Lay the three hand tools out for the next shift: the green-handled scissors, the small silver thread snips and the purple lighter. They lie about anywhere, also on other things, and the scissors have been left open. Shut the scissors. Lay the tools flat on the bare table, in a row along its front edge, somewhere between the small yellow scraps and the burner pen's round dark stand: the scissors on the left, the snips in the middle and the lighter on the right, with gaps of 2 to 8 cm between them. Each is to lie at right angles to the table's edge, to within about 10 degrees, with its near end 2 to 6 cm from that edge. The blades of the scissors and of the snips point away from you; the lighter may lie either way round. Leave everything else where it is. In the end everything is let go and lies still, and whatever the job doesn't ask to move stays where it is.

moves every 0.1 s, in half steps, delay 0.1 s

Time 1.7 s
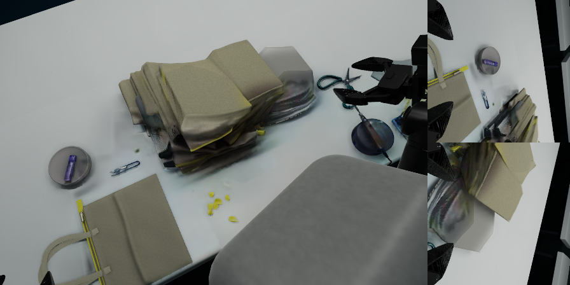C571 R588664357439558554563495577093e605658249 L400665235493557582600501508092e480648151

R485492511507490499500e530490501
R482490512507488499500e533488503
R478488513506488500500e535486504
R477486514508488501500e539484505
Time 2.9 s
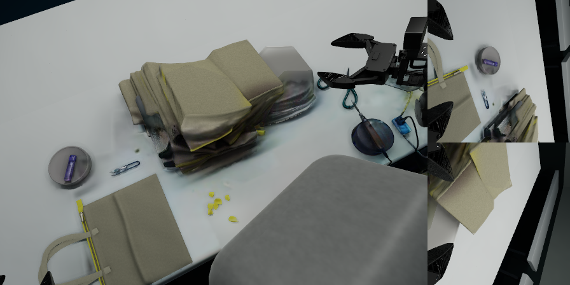C571 R571652364422543546545487588093e629646253 L400665235493557582600501508092e480648151

R463482500497494514500e548456515
R463482500494496515500e545454516
R466484504491496516500e544450520
R469486507487500516500e542448524
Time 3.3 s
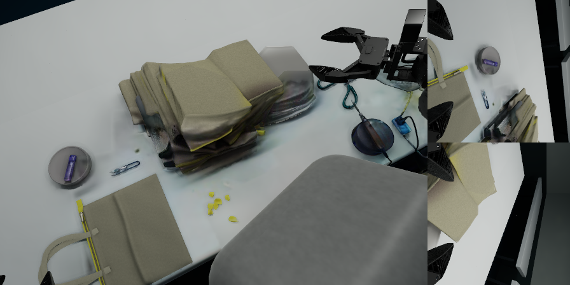C571 R563647365416534542542494590093e638637256 L400665235493557582600501508092e480648151

R475488509485504516500e538446524
R476490512482506517500e535444525
R482496518479510515500e532442528
R488502523477514514500e527440528
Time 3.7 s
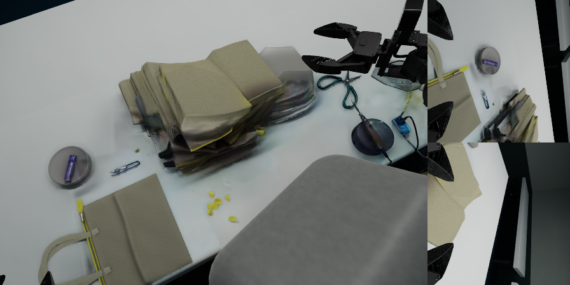C571 R557642368413527542546509588093e645626261 L400665235493557582600501508092e480648151

R495508528475516514500e524440531
R502518533472518510500e519440534
R508526538471522508500e514440536
R514534540469526507500e511442537
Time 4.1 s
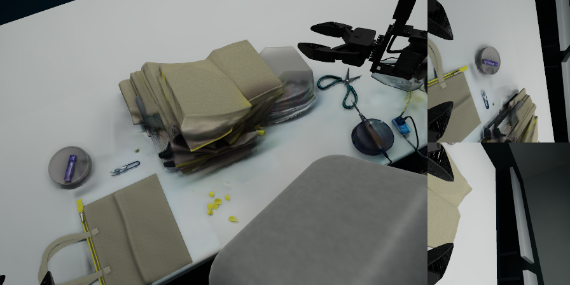C571 R557643375417526549555529578093e650614268 L400665235493557582600501508092e480648151

R520546541466528504500e506442537
R527554541465530501500e501444539
R534560540465532496500e497446540
R540568535464532494500e492448540
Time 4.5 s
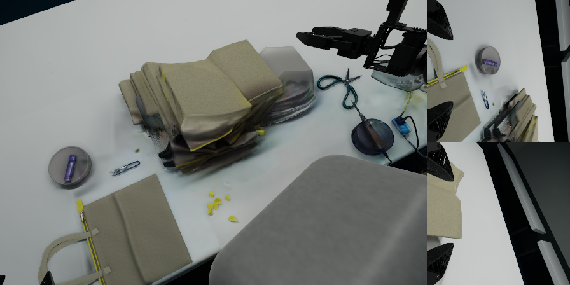C571 R561650384428536559568547555093e651603275 L400665235493557582600501508092e480648151

R546572531464534494500e488450540
R553578528465534490500e485452542
R557584519464534488500e482456540
R562580512465534486500e480458539
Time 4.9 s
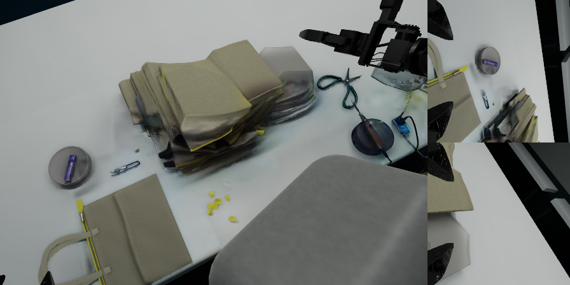C571 R571664391445555563581554523093e648593283 L400665235493557582600501508092e480648151

R564578502466534484500e477464536
R568574497467534485500e474466537
R568570491468534483500e472468536
R569564485469532481500e471472534
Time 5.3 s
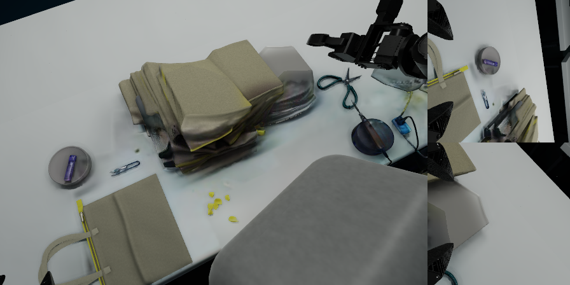C571 R584679392468574558588547489093e644585291 L400665235493557582600501508092e480648151

R564562474471530482500e471474534
R563552474473528482500e470476531
R560548468473526482500e471480529
R556540469474526483500e472484527
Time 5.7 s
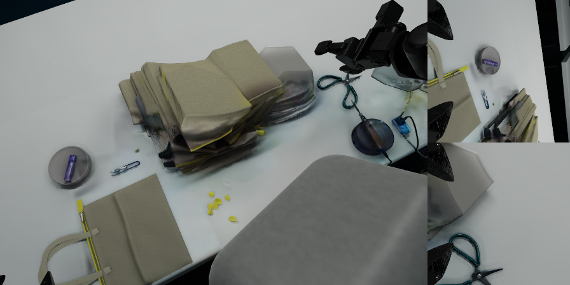C571 R597691387489588546587531461093e638580297 L400665235493557582600501508092e480648151

R551536465476524484500e473486524
R547530465481522484500e474488522
R541524467482520486500e477488519
R534518469483516489500e478490517
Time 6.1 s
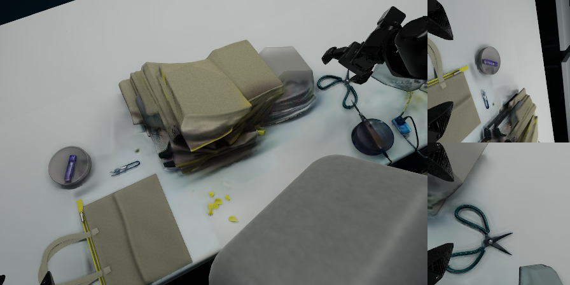C571 R607697381506595532581514443093e633577302 L400665235493557582600501508092e480648151

R530514473486514488500e481492514
R525512476489512489500e485496511
R517508479491510494500e488496508
R512506486493506495500e491496505
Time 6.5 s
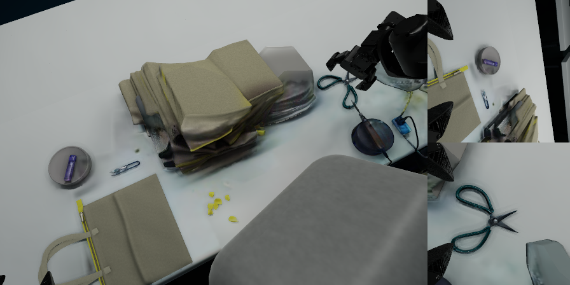C571 R612699375515596522576503435093e629576305 L400665235493557582600501508092e480648151

R509502493495504496500e494498504
R503502497e497500501
hold
hold
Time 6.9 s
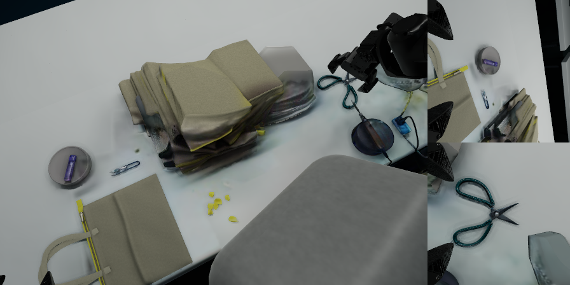C571 R613700374518597519574499433093e629576305 L400665235493557582600501508092e480648151

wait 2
Re520520487
Re538542475
Re543554468
Re540558466
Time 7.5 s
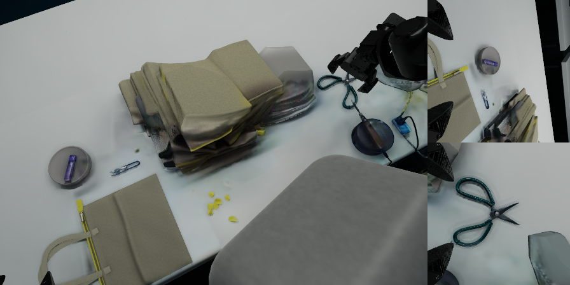C571 R613700373518597519574499433093e632580303 L400665235493557582600501508092e480648151

R507496503e539564462
R525498497e538564459
R539500494500502494500
R550498494501504492500e531538467
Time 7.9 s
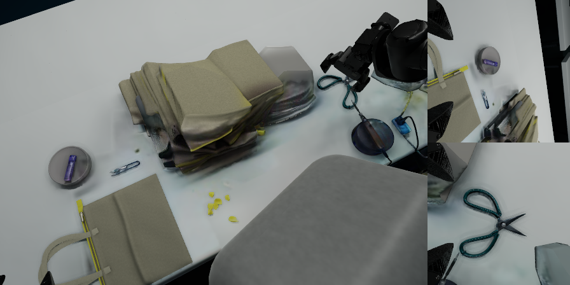C571 R607701374514597519575502434093e635588301 L400665235493557582600501508092e480648151

R552494495499504491500e527530470
R550494494499506491500
R559492498502506490500
R559490498502504490500
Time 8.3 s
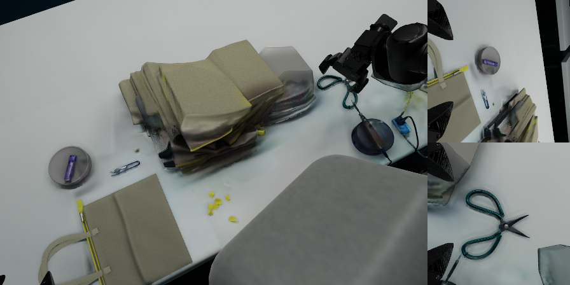C571 R606701374513597519575503434093e636591299 L400665235493557582600501508092e480648151

R557490497500504489500
R556488499500506489500
R556488499502506490500
R537490504502504494500
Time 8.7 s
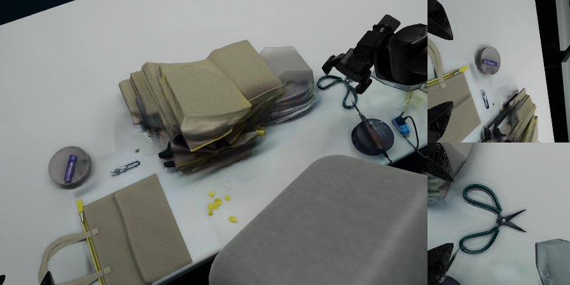C571 R610701373515597519575501434093e637591298 L400665235493557582600501508092e480648151

R518492503
R510494502
R506496500
R504500500
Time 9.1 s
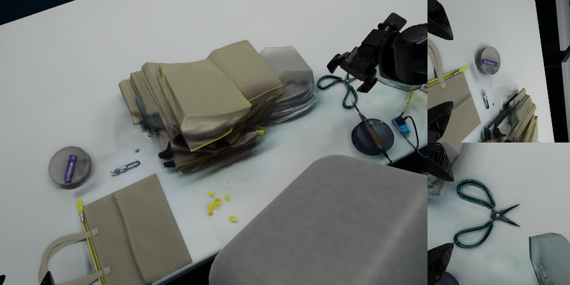C571 R613700374517597519574500433093e638592297 L400665235493557582600501508092e480648151

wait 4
R500504500
R500510500
R509532510
R518550518
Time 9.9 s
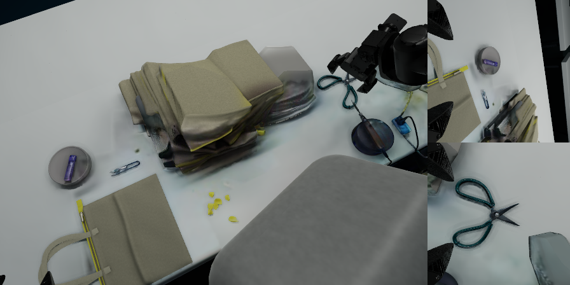C571 R613701375517597520574501433093e638592298 L400665235493557582600501508092e480648151

R530564521
R533568524
R525566512
R514560502
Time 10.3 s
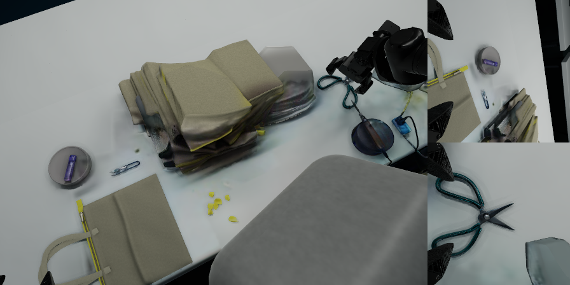C571 R618713380517597520574501433093e631596303 L400665235493557582600501508092e480648151

R504550495
R502538494
R502522496
R502512496e502516494
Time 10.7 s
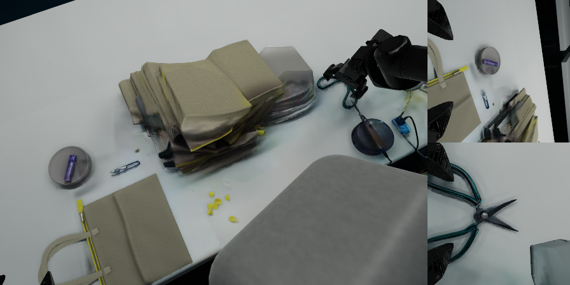C571 R619722380517597519574500433093e627600306 L400665235493557582600501508092e480648151

R499502497500500500493e507512492
R499496497500502500493
R499492497500500500485
R496490498500500500488
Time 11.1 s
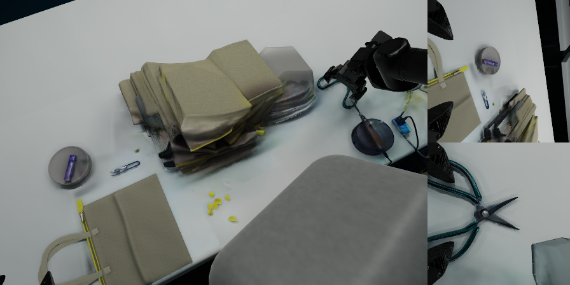C571 R619722379518597519574500432087e627602305 L400665235493557582600501508092e480648151

R496490498500500500480
R496490500500500500485
R496490498499500502474
R496490498501500503479
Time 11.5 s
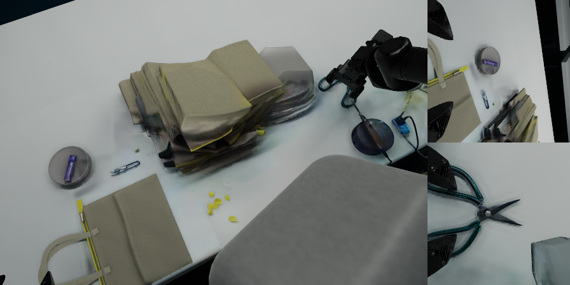C571 R619720379518597519574499433067e628601304 L400665235493557582600501508092e480648151

R496492498502500501469
R496496500500500500477
R496498500500500500468
R497498501500500500477e505508493
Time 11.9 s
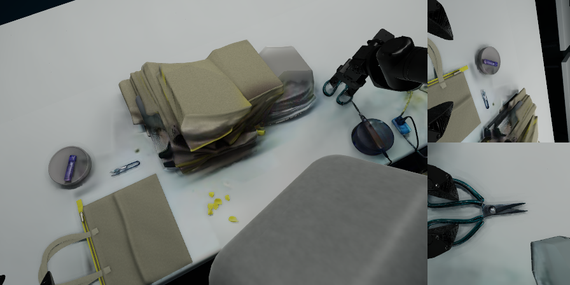C571 R619719379518597519574500432034e629600304 L400665235493557582600501508092e480648151

R496498500500500500470e505510493
R498500499499500502476
R502500501500500500476
R502500501500500500476
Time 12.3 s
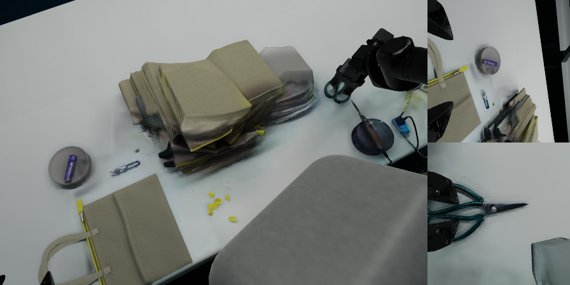C571 R618719379518597519574500433026e630601303 L400665235493557582600501508092e480648151

hold
hold
hold
R500494500
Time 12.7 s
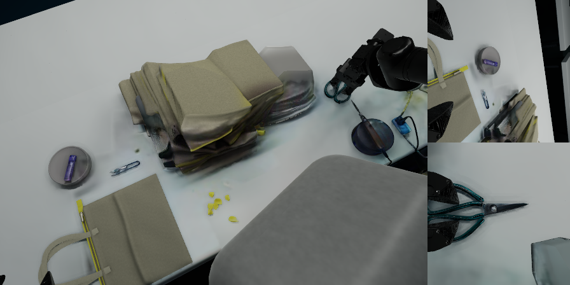C571 R618719379517597519574500433026e630601303 L400665235493557582600501508092e480648151

R500490500
R499472502
R497456503
R498442506
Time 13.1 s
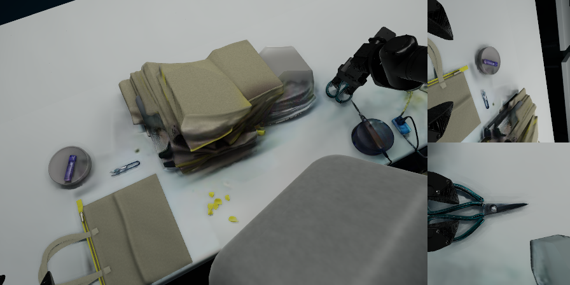C571 R619716378518597518574499433026e632600302 L400665235493557582600501508092e480648151

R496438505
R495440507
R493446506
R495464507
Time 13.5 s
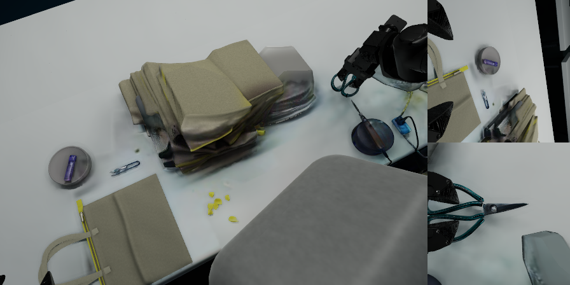C571 R619705378518597518574499432026e636596299 L400665235493557582600501508092e480648151

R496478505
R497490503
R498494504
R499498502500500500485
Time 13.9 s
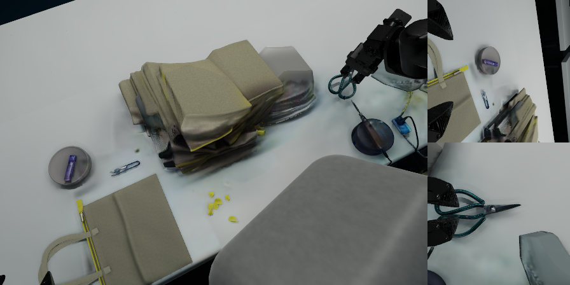C571 R618701378518597519574500433008e637595298 L400665235493557582600501508092e480648151

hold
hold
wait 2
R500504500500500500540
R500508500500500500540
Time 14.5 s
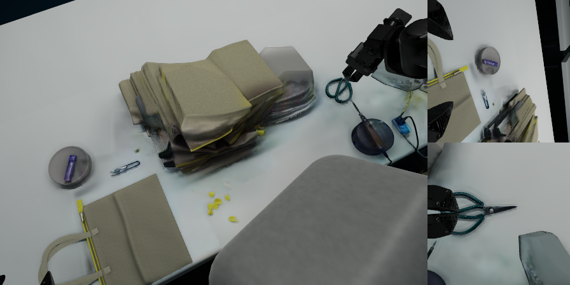C571 R618701379518597519574500432003e637595298 L400665235493557582600501508092e480648151

R500528500500492500534
R503546497500486500516
R507558492498482499505
R510560491499480497500
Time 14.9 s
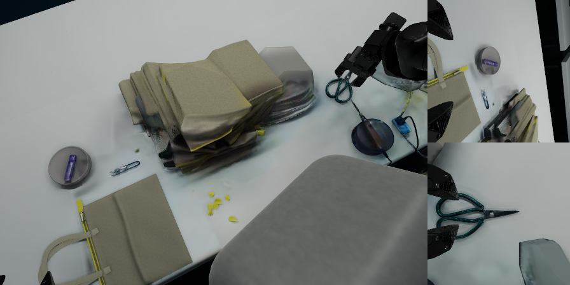C571 R618707379515597521578501438039e635596299 L400665235493557582600501508092e480648151

R509556495499488497500
R507552492
R504540495
R503532493
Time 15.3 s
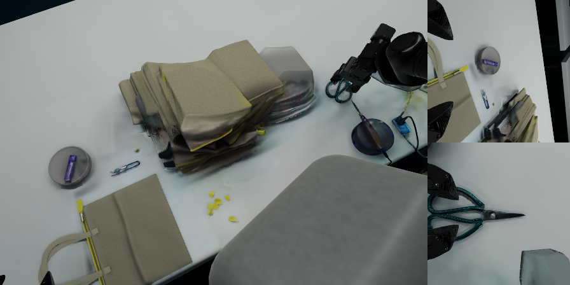C571 R619716379515597522583500444040e632600302 L400665235493557582600501508092e480648151

R502518496
R502510496
R502504496500500500484
R500502494500500500484
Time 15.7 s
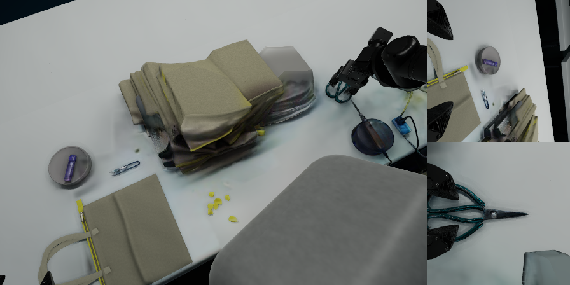C571 R619719379515596522583500444039e631601302 L400665235493557582600501508092e480648151

R500502494500500500473
R502502496498500499480
R502502496498500499485
R503502499500500500485
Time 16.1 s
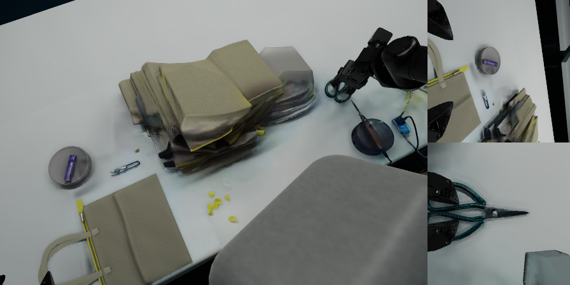C571 R619719379515597522583500444025e631601302 L400665235493557582600501508092e480648151

R503502497500500500485
R502502496
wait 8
R501498498
R500494500
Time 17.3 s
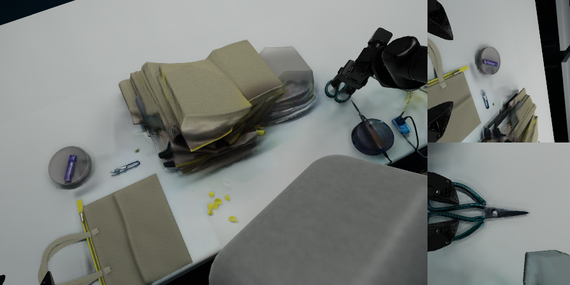C571 R619719379515597522583500444025e631601302 L400665235493557582600501508092e480648151

R500474500
R498456504
R497440512
R491434516
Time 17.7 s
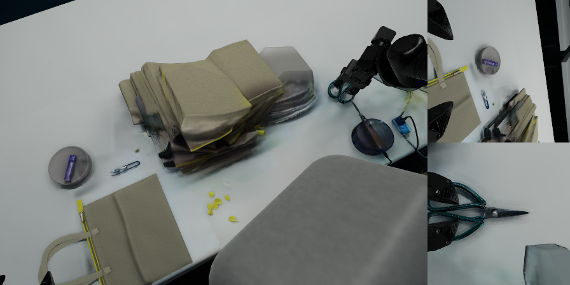C571 R620715376516597520583498444025e634599300 L400665235493557582600501508092e480648151

R492436514
R492440514
R494456515
R494470515
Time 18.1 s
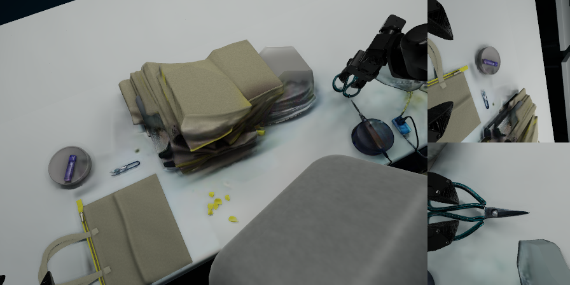C571 R620705377516597520583498444025e637595298 L400665235493557582600501508092e480648151

R495484511
R495488511
R495490511
R495490511
R495492511
R495492511
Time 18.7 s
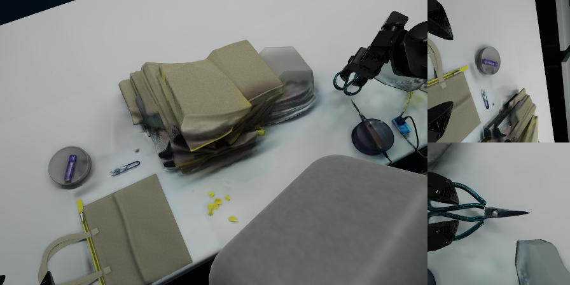C571 R619703377515597520583499444025e638594297 L400665235493557582600501508092e480648151

R497494507
R498496506
R498498504
hold
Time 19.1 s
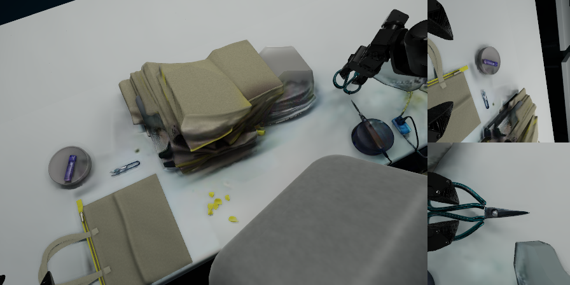C571 R619702378515597521583500444025e638594297 L400665235493557582600501508092e480648151

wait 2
R498500495500498500490
R495500491
R479500468500488500490
R465500447500482500490
R447502418497474501490
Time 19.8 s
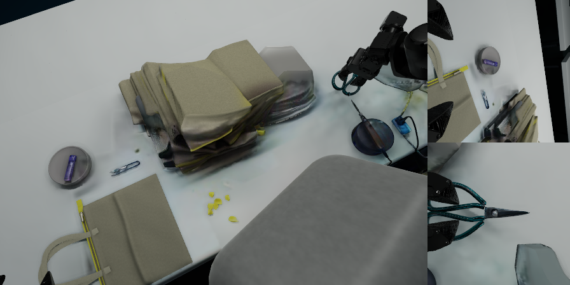C571 R616702375514596523585500448025e640593295 L400665235493557582600501508092e480648151

R438504402497468501490
R433504393497466501490
R434504391498466499490
R434504391498466499490
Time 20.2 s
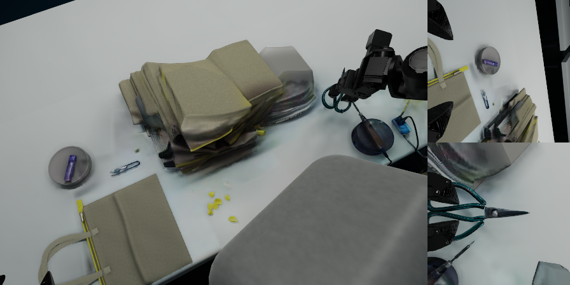C571 R604701358509596526595500468025e646591287 L400665235493557582600501508092e480648151

R433506389497466501490
R435506389497466501490
R435504389496466500490
R435504389496468498490
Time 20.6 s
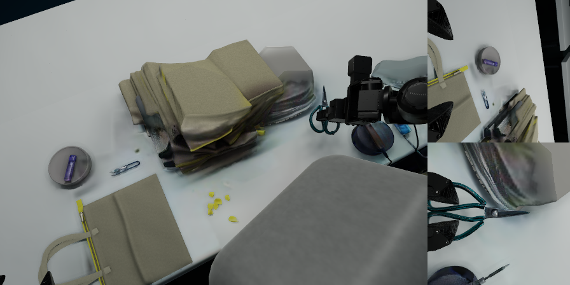C571 R591701337502596527600500491025e650590282 L400665235493557582600501508092e480648151

R434504391498466499490
R434504387497466501490
R434504387497466501490
R432504386496466500490
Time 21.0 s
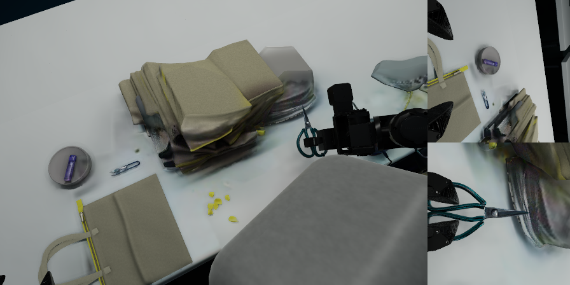C571 R578701318496596527599500515025e650591282 L400665235493557582600501508092e480648151

R432504386496466500490
R437510395498468499490
R444518399496470498490
R461538421496478500490
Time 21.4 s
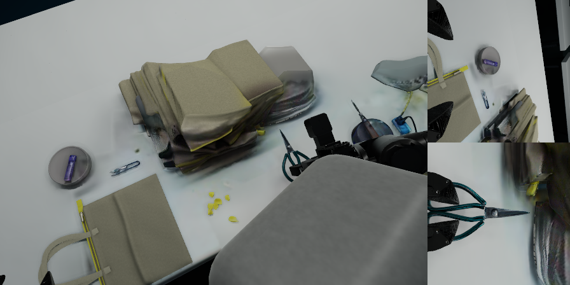C571 R565702299490596526593499537025e646596287 L400665235493557582600501508092e480648151

R475552445496486500490
R496562468496494498490
R500564483
R506552491
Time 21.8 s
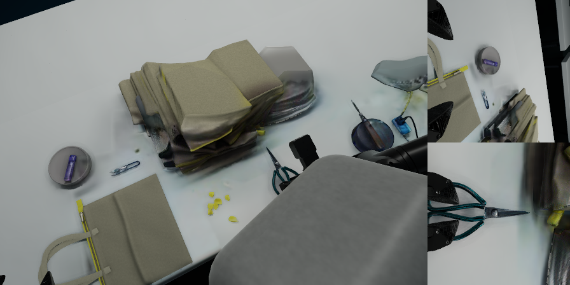C571 R559712291487596524590501545025e639603293 L400665235493557582600501508092e480648151

R506538491
R504520491
R505510493
R503504493498498499516
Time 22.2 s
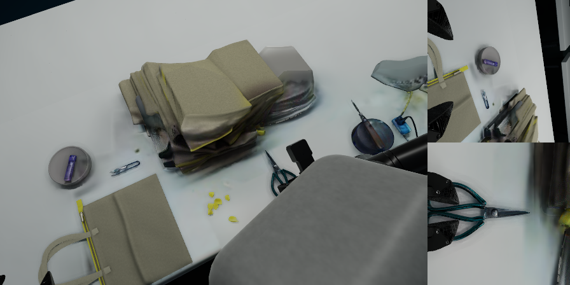C571 R560718290488596524590500545025e637607295 L400665235493557582600501508092e480648151

R502502494499498497516
R502502494499500497514
R502502494498500499507
R502502496
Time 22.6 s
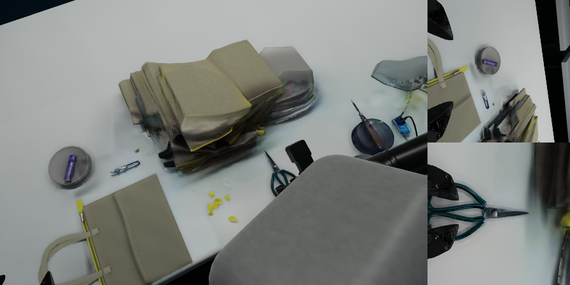C571 R560718290488596524589500545039e636607295 L400665235493557582600501508092e480648151

R503502497
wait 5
R500490500 L500502504500502500500
R500482500 L503506508497504501500
R497450501 L510520528491514505493
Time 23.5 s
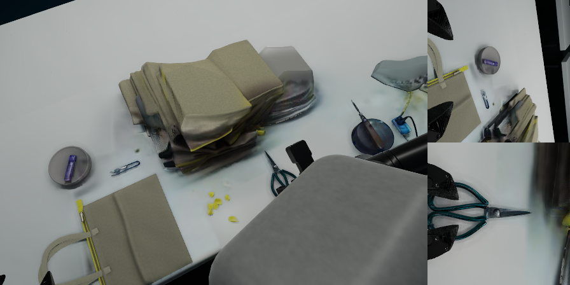C571 R560718289489597523589500545040e637606295 L400666235493557582600501507092e479647151

R498424504 L516534545488522508493e454478475
R505408519 L526550569481534510484e425472476
R518406531 L535564579477542510487
R539428557505504504500 L538564593476546512480
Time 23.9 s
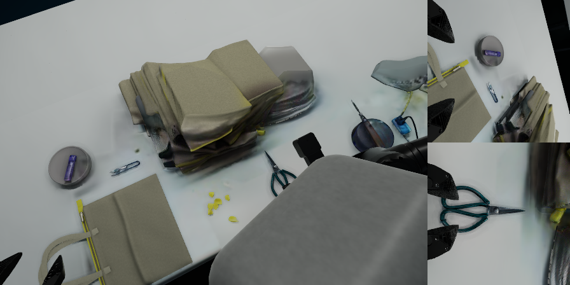C571 R563704290490597521589499546040e644598289 L403673245503565576599507490082e468644149

R555454572505504504500 L537564595476546512485
R563478573504506500500 L537560595475546514480
R558490571504504500500 L536558592473546513486
R537496547 L533556593473546513480
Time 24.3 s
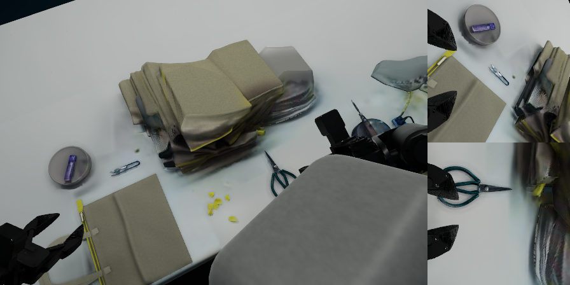C571 R573697300489597522590500545040e652589276 L410685264518578560590511458061e446640156

R520496530 L531554593474546515486
R504496510 L532552591474546515488
R501498507 L532548591474548515494
R500498504 L528542591474546515500
